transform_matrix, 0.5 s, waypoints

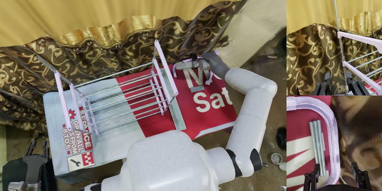R 540 -383 72, 47 -2 -88, 88 -3 47, 62. L 222 427 463, 94 -33 7, -33 -94 -8, 30. Camera 121 44 1231, 23 -6 -97, -25 -97 0
right matrix: 0.039 0.883 0.467 0.540 0.999 -0.034 -0.020 -0.383 -0.001 0.467 -0.884 0.072; gripper: 0.062
left matrix: -0.089 -0.328 0.941 0.222 -0.056 -0.941 -0.334 0.427 0.994 -0.082 0.065 0.463; gripper: 0.030

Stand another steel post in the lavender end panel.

right matrix: 0.039 0.883 0.467 0.558 0.999 -0.034 -0.020 -0.387 -0.002 0.467 -0.884 0.036
left matrix: -0.088 -0.328 0.940 0.222 -0.057 -0.941 -0.334 0.427 0.995 -0.083 0.064 0.463
